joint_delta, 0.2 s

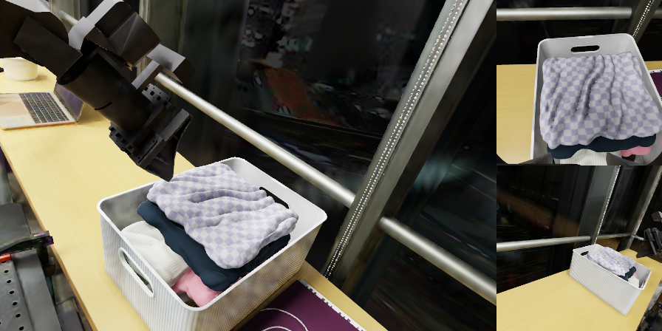R joints 0 107 98 -33 -3 -4, 499 9 268, 74 6 -67, 9 -100 1, 64. Camera 310 -412 551, 59 64 -48, 79 -57 21

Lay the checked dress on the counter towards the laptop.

R492593587487478483501
